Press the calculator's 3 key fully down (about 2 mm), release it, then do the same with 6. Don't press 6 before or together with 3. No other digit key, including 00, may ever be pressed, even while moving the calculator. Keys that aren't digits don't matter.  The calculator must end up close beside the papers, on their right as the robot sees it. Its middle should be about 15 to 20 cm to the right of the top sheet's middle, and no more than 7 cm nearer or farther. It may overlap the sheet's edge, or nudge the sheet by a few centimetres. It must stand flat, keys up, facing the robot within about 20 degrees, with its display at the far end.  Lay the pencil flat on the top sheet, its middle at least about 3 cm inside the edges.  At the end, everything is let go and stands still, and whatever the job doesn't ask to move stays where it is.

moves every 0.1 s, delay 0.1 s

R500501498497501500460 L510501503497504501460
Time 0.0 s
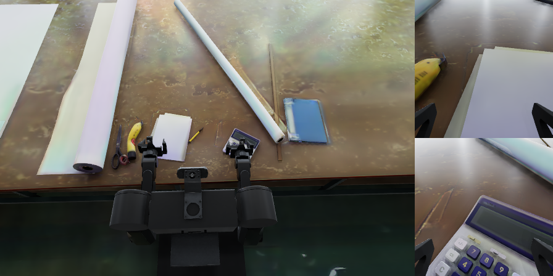C561 R546788404496538593600502504099e560782284 L431782403496535594600503503099e423782284

R503504494494504500460 L521502507495508502460
R503502492493505500460 L532500512494511503460
R500500492492505501460 L536499515493513503464
R499497494495504501460 L528500512494511502480
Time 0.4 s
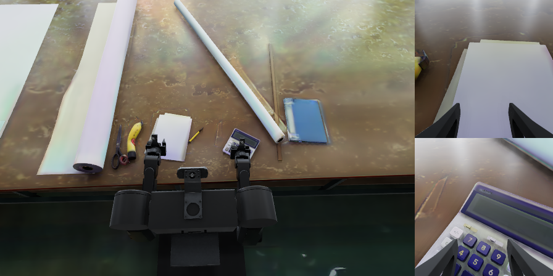C561 R547791401500550586600502499026e558782284 L443784406508546588599505488033e423782290

R500497495495504501464 L527502511494510502493
R501498493493504501484 L531505511492512504500
R500496495495504501500 L530503512494511502500
R501495496495504500500 L528501513494510502500
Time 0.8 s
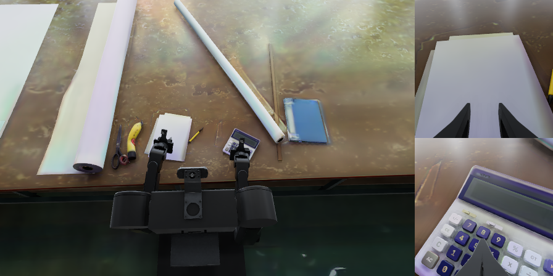C561 R547793398503560580600502494000e556783284 L453785410519555581596506474029e422781299

R500497494493505500500e498501505 L532506511491512503500
R500496496496504501500 L530503511494511502500
R497496496496503500500 L529503512494510502500
R500498494492504500500 L534508510491512503500
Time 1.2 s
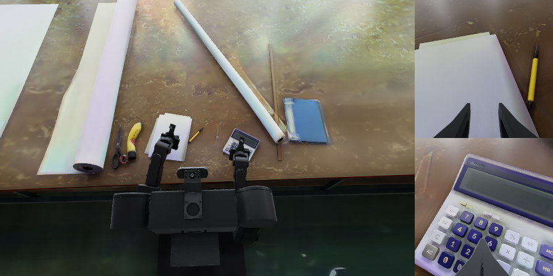C561 R548794395507569572599501489000e555783286 L463787413527565571591506459029e422779309

R499496496495503501500 L532506511493511502500
R498495498497503501500 L529507511495509501500
R499498496496504500500 L526514508494508501500
R498498497496504501500e503500506 L527516507493509501500
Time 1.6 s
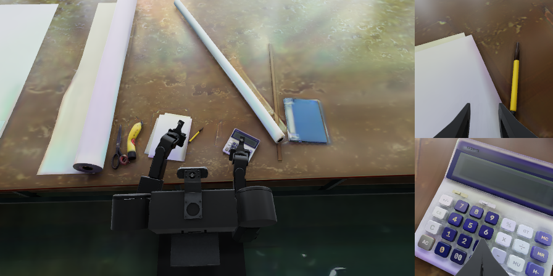C561 R547795393510575566599501484000e554783288 L473790416534571561585504448029e424778318

R498497498497503501500e506500506 L524511507495507501500
R498496500 L515506506497504501500
R503496499499501499500 L513507504497504500500
R502496498 L513507503497504500500
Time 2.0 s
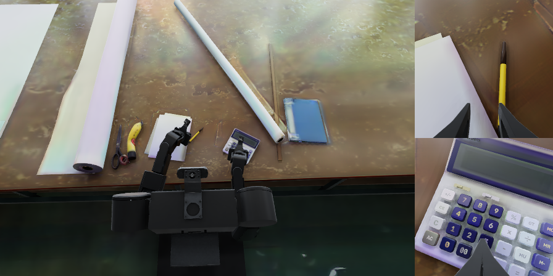C561 R546795392510578562599501483000e554783289 L478793418537574556582502443029e426776322

R503495500500502499500 L512506504498504501500
R503496500499502499500 L513504503498504500500
R502496500e506499504 L512504503498503500500
R501496500500501500500e507499503 L511503504499503500500
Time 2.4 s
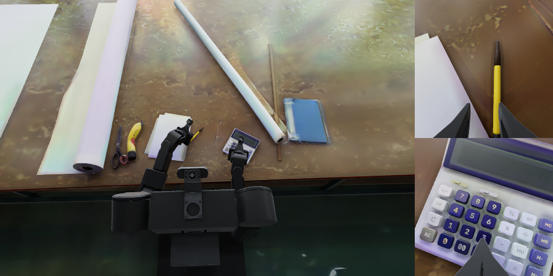C561 R546795391511579561598501481000e554783289 L480795418538576553580501441029e427775325

R502498499499501499500 L512503503499503500500
R502497500 L509502503
R500496501 L508501502
R501497501 L506500502
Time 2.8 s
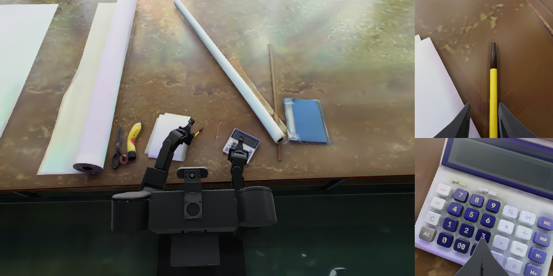C561 R546795391511580559598500481000e555783290 L482797419539577551579500439029e427775326

R501497501 L505499502
R501497501 L505499502
R500497500 L505498502
L504499502
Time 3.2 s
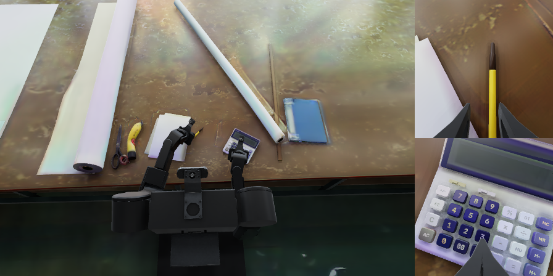C561 R547795391512579560598500481000e555783290 L483796419539577551579500439029e428775326

L502500501
hold
hold
hold
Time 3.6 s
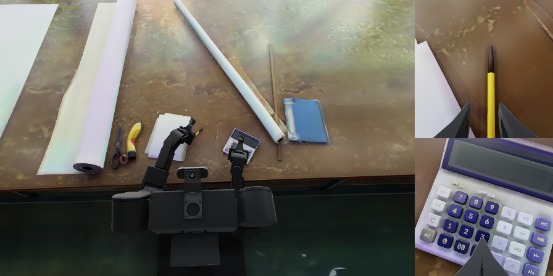C561 R547794391512579560598500480000e555783290 L483796419539577551579500439029e428775327

R501503501
R501505503
R501507503
R501509503
R501513501
R501516499
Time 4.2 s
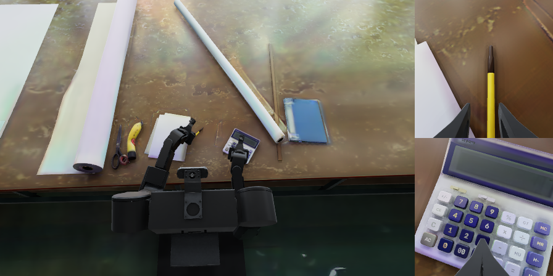C561 R547794392513578562598500480000e555783291 L483796420539577551579500439029e428775327

R500516498
R500518497497500501500
R500515496497500502500e506499497
R500516496497500501500e506499497
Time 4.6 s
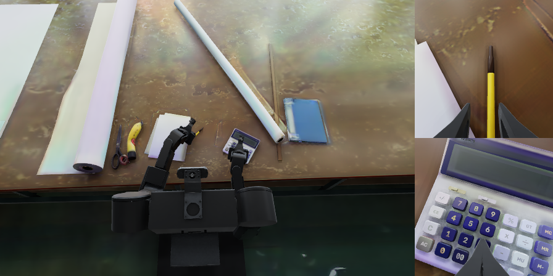C561 R547796393512577562598501480000e555783291 L483796419539577551579500439029e428775327

R500516496
R501516495497500500500
R500517493496500500500
R500519493496500501500
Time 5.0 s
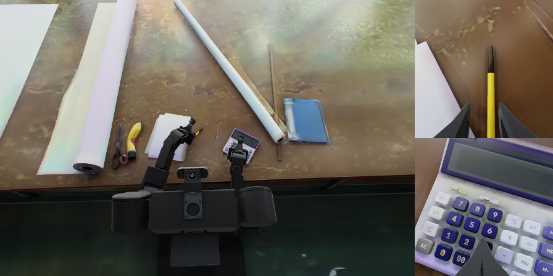C561 R547797394512577563598501480000e556783291 L483796419539577551579500439029e428775327

R500519493496500501500
R500518492496500501500
R500518492495500501500
R500500500500500500500
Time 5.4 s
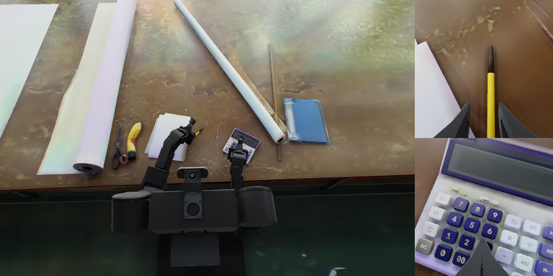C561 R547797394512576564598501480000e556783291 L483796419539577551579500439029e428775327

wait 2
R499504498
R500499498
R499494498
R505489501496499501500
R510485505495498501500
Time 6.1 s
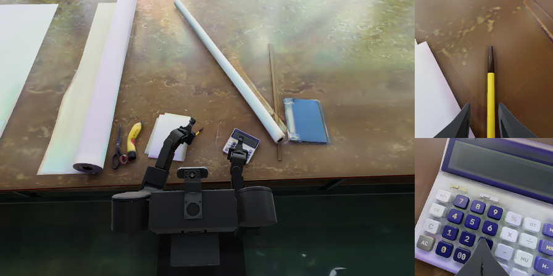C561 R546796393510580559598501482000e557783292 L483796420539577551579500439029e428775327

R513488509
R511496508
R505504502
R504505500
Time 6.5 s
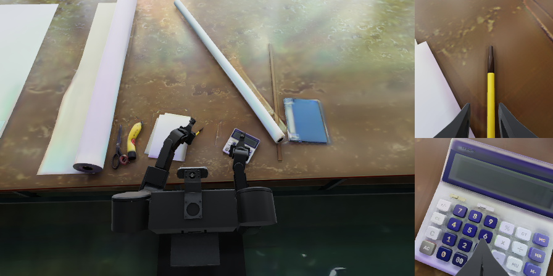C561 R548793395510579560598501483000e559783295 L483796420539577551579500439029e428775327

R504505499
R504505499
R504505499
R504504499
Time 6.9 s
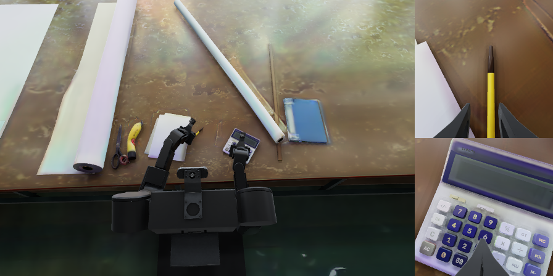C561 R548793395510579560598501482000e559783295 L483796419539577551579500439029e428775327

R503503499
R502502499
hold
hold
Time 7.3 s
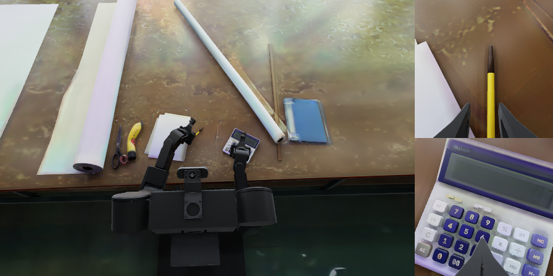C561 R549794395510579560598501482000e559783295 L483796419539577551579500439029e428775327

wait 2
R501502501
R501504503
R501506503
R501506502
R501507501
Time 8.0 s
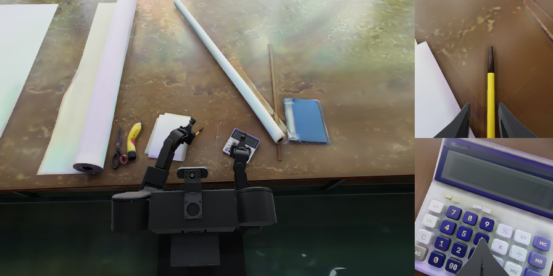C561 R549796396510580560598501482000e559783295 L483796419539577551579500439029e428775327

R500507501
R500509499
R500500500
R500500500500500500500
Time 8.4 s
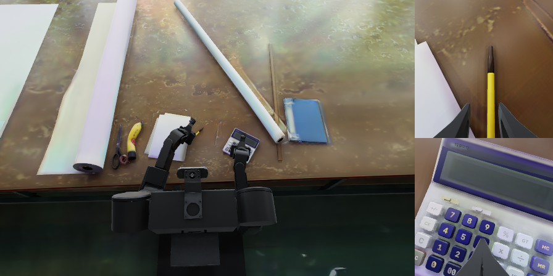C561 R549796397510579561598501482000e559783295 L483796419539577551579500439029e428775327

hold
hold
R499495498
R499489497
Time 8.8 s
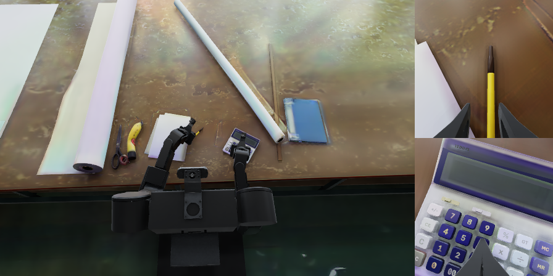C561 R549796397510579560598501482000e559783295 L483796419539577551579500439029e428775327

R500482494
R502477490
R503480493503500499500
R502489496
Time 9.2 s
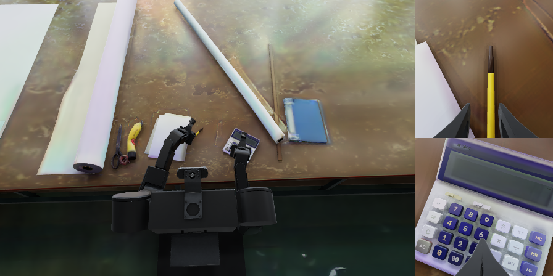C561 R550792394509580560598502482000e560782295 L483796419539577551579500439029e428775327

R501495498
R500495498
R500495498
R500495498
R499496499
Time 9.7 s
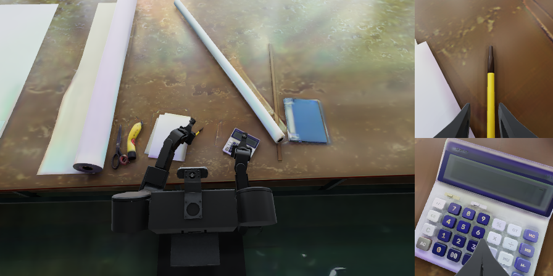C561 R550791394510579560598501482000e560782294 L483796419539577551579500439029e428775327

R500498499
hold
hold
hold
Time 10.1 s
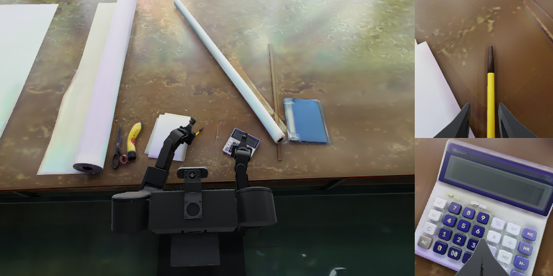C561 R550791394510579560598501482000e560782294 L483796419539577551579500439029e428775327

hold
L503500501499501500500
L506501502
L508501503500502501500
L510503501
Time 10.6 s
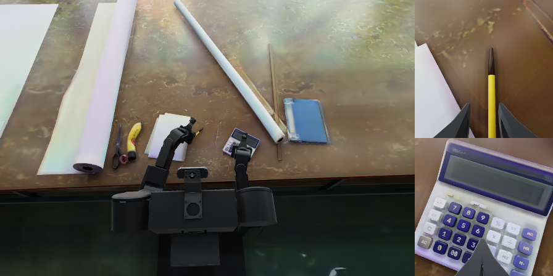C561 R550791394510579561598501482000e560782294 L484796420540577550578500438029e428774328

L508503500
L504505500
L503507501
L502507501
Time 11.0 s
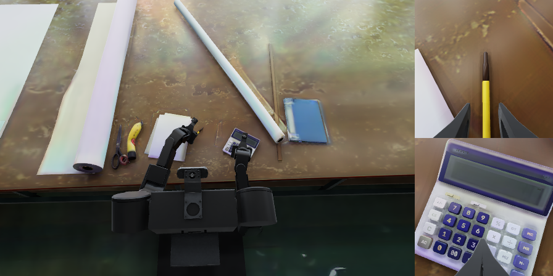C561 R550791394510579561598501482000e560782294 L486798421541576550578500437029e429774329

L502508500
L502508500
L502507499e497498503
L501508498e496498502
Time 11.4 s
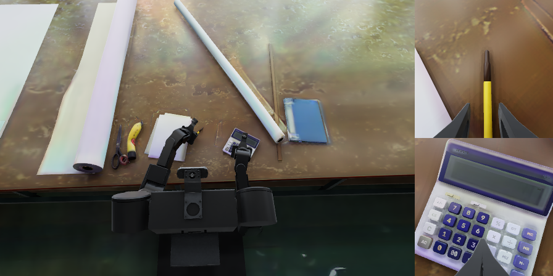C561 R550791394510579561598501482000e560782294 L487800421541577550578500437029e429774329

L500508498
L494507500
L494509499
L495510498
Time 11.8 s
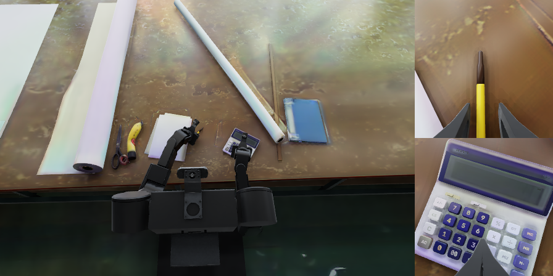C561 R550791394510579561598501482000e560782294 L488801421542576550577499436029e429773330

L495510498
L494510497
L500500500500500500500
hold
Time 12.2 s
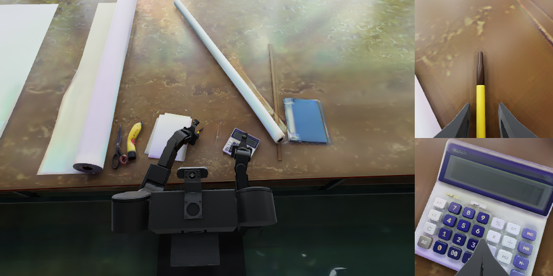C561 R550791394510579561598501482000e560782294 L488802421542575550577499436029e429773330

hold
hold
R502500498501495500540 L498500500500500500471
R504500495501491500540 L499498500500500500471
R512501490501487500540 L499499500500500500483
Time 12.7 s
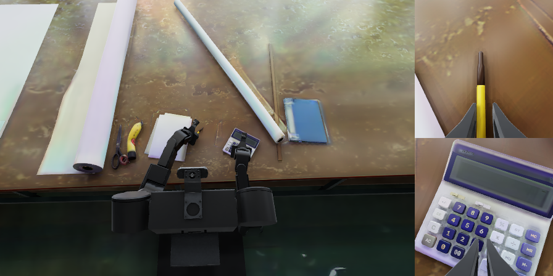C561 R549791393503578562600503492035e566781291 L488802421542576550577499436007e429773330

R515501488502484500540 L500498500500500500493
R518500487502484498540 L496489500500500500493
R517501487502484499540 L493478500501500500493
R514500489502485499528 L479477501
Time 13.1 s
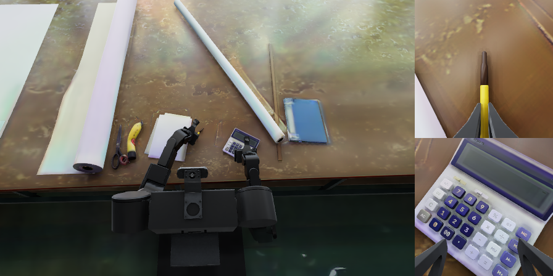C561 R554791388487576564599503517090e580775285 L488798420543577548576498435007e426773330

R515501489501487499514 L465480503503499499493
R510502492501489500500 L460488504502497500493
R512505493500490499500 L461493501
R510506492500489500500 L464496498
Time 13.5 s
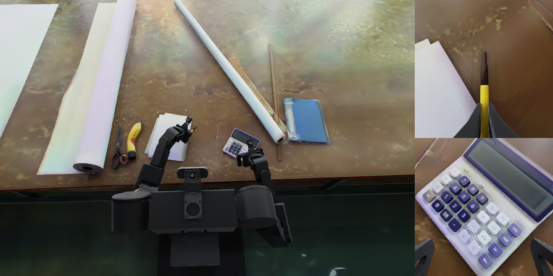C561 R555789386476573564594502533098e590770281 L477794421543576550577499436007e420772329

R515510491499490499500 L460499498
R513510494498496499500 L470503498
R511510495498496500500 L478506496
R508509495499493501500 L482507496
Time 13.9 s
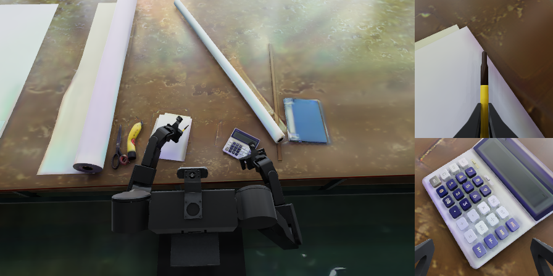C561 R557790384469572563590500544098e598764280 L466793421542575551577500436007e413771327

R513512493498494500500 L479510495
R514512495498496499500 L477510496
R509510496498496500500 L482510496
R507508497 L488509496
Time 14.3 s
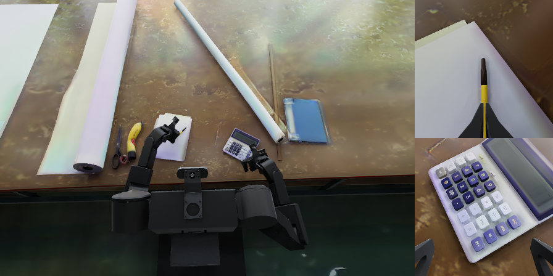C561 R559791382463571560585499553098e602761279 L461794421543575551577501436000e410770325

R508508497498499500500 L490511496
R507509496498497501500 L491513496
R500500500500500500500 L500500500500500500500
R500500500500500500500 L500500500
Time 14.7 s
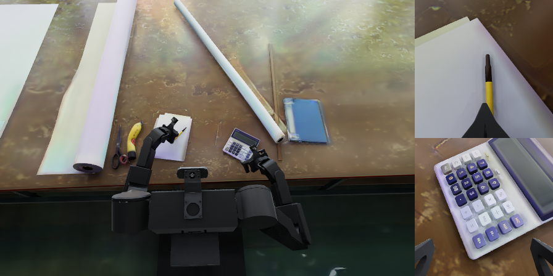C561 R561792381462572559584499555098e603760279 L460795421543575551577500436000e409770325

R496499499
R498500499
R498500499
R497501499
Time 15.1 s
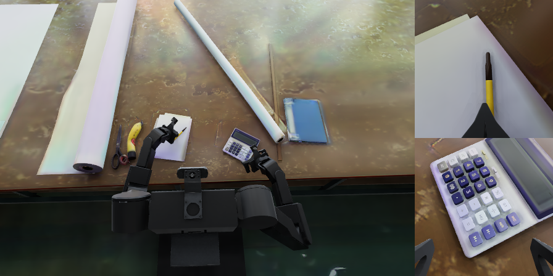C561 R561792381462571559583498555098e604759279 L460795421543575551577500436000e410770325

R497501499 L501501497499499501530
R498500499 L503502496497498502530
L504501497498499501524
L508501499501500500505
L505505500
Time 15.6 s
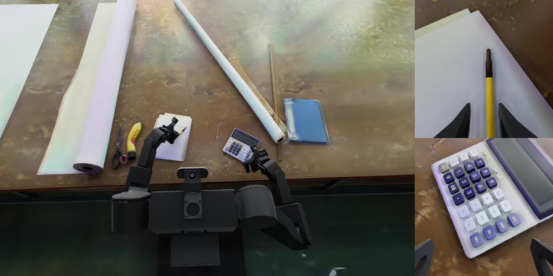C561 R560792381462571559583499555098e604759279 L460796421540577550578501437029e410770325

L505505499
L505507498
L505510498
L505511498
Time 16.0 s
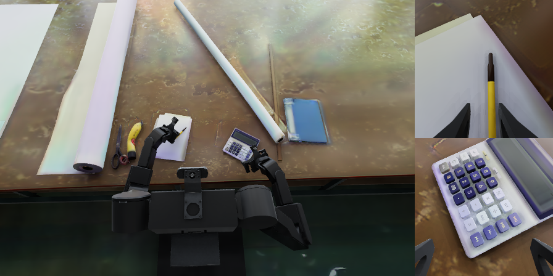C561 R560792381461571559583499556098e604759279 L460796422540575552578501438029e411770325

L504513497
L504513497
L504512496
L504512495
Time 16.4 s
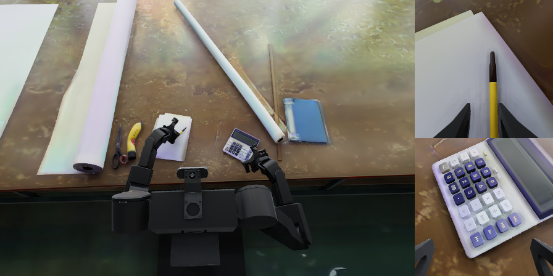C561 R560792381461571559583499556098e604759279 L460798422540576552578501438029e411770325

L504513495
L503513494
L503514493
L502517493497501500500
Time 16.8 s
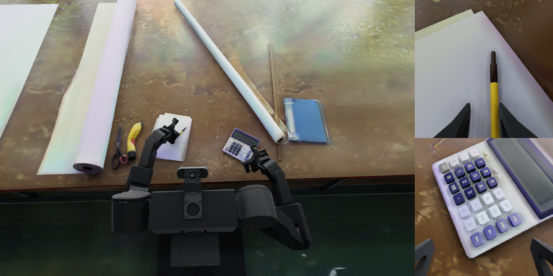C561 R560792381461571559583499556098e604759279 L460799423540575553578502438029e411770325

L502517492497501501500
L502515492497500501500
L503510493
L503510493
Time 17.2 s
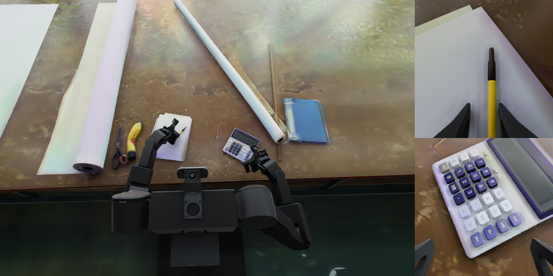C561 R560792381461571559583499556098e604759279 L460800422541575552578501438029e411770325

L503510493
L503510493
L500500500500500500500
hold
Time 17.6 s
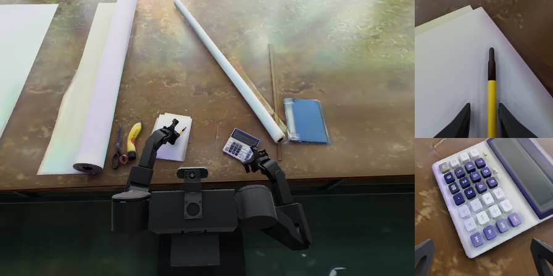C561 R560792381461571559583499556098e604759279 L460800422540575553578502438029e411770325

L500500500
L499499499
L499498499
L499498500
L499498500
L499498500
R501501500 L499497500500500500471
